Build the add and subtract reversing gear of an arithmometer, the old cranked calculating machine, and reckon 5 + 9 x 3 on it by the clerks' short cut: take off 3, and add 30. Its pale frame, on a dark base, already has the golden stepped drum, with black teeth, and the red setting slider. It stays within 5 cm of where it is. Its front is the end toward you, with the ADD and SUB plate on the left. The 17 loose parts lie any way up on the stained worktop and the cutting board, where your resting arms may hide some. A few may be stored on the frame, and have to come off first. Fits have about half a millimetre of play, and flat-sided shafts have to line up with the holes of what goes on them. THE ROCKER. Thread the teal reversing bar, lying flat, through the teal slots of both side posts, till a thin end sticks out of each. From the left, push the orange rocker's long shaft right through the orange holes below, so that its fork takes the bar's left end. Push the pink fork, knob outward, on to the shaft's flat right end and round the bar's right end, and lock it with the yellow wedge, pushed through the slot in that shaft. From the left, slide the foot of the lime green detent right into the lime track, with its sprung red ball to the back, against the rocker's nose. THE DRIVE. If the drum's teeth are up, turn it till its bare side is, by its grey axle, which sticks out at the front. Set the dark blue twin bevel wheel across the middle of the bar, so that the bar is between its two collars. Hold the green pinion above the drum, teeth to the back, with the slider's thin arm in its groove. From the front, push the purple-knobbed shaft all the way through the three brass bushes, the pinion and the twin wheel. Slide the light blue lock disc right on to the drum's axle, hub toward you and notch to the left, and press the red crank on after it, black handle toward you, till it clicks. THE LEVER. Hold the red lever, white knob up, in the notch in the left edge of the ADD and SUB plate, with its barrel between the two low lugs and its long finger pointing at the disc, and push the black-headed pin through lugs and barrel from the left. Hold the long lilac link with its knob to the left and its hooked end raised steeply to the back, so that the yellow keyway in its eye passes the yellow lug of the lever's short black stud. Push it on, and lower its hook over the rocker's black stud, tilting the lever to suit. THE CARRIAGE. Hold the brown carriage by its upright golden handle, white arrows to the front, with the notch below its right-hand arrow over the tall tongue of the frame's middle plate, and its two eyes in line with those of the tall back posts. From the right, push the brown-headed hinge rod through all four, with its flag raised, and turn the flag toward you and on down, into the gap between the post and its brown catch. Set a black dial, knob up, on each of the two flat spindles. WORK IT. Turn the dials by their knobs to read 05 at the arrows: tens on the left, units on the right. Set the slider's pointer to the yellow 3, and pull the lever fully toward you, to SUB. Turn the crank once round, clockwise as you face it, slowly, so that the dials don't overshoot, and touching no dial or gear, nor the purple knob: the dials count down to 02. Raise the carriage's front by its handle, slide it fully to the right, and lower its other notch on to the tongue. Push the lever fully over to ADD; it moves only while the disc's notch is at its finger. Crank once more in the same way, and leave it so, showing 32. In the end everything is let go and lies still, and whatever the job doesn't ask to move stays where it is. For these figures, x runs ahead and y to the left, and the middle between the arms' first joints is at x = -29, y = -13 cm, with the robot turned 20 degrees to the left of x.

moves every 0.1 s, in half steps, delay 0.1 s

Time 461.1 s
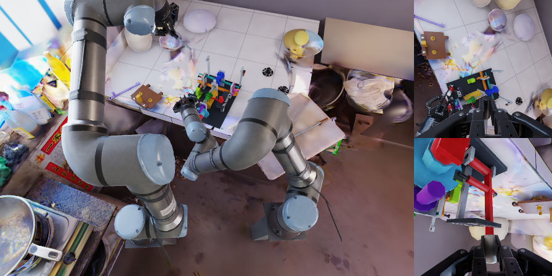C562 R465728430473539588407512466018 L463649444514593535564465568013

L411864576453478490490
L429794552463482491490
L441742536468486493490
L417850515455478490490
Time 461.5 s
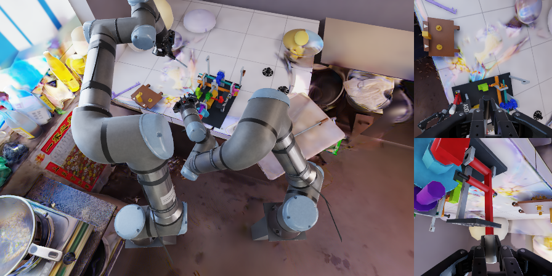C562 R465728430473539588407512466018 L454685454515597520558475578013

L435778504464482492490
L449724497471486493490
L436798467461480490490
L451732467470486492490
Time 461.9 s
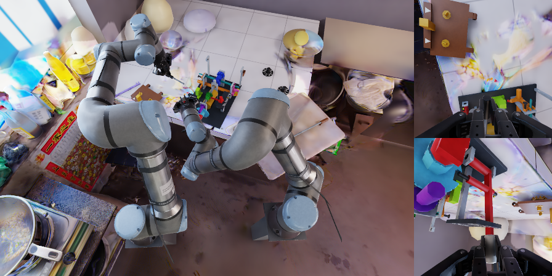C562 R465728430473539588407512466018 L446718456517598507551485584013

L443786441463480491490
L457718449471486493490
L464692447474486493490
L476630460483490495490
